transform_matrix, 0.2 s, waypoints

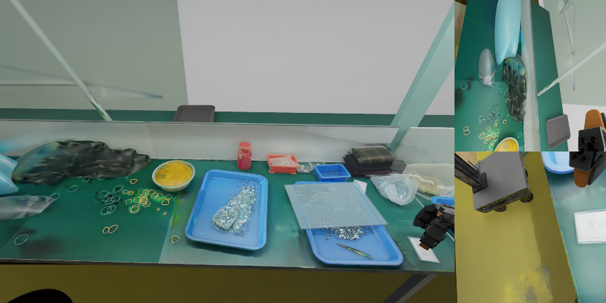R 509 -685 874, -16 33 -93, -51 78 36, 106, tips -94 -60 159, -144 -171 148, -121 -193 145, -38 -90 42, -19 -109 34. L 792 655 1558, 58 5 -81, 63 60 49, 49, tips -95 74 149, -102 123 152, -77 141 150, -38 91 41, -19 109 34. Base. Camera 93 2 1549, 81 0 -59, 0 -100 0
right matrix: -0.844 -0.510 -0.165 0.509 -0.535 0.780 0.325 -0.685 -0.037 0.363 -0.931 0.874; gripper: 0.106; thumb: -0.094 -0.060 0.159; index: -0.144 -0.171 0.148; middle: -0.121 -0.193 0.145; ring: -0.038 -0.090 0.042; little: -0.019 -0.109 0.034
left matrix: -0.516 0.630 0.581 0.792 0.796 0.603 0.054 0.655 -0.316 0.490 -0.812 1.558; gripper: 0.049; thumb: -0.095 0.074 0.149; index: -0.102 0.123 0.152; middle: -0.077 0.141 0.150; ring: -0.038 0.091 0.041; little: -0.019 0.109 0.034
base: 0.000 0.000 0.000

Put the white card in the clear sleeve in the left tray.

right matrix: -0.800 -0.551 -0.239 0.496 -0.600 0.738 0.308 -0.682 0.006 0.390 -0.921 0.858; gripper: 0.104; index: -0.143 -0.170 0.148; middle: -0.119 -0.192 0.146; ring: -0.038 -0.091 0.042
left matrix: -0.515 0.630 0.581 0.792 0.797 0.602 0.054 0.655 -0.316 0.491 -0.812 1.558; gripper: 0.048; thumb: -0.096 0.073 0.150; index: -0.101 0.123 0.152; middle: -0.077 0.140 0.150; ring: -0.037 0.091 0.042
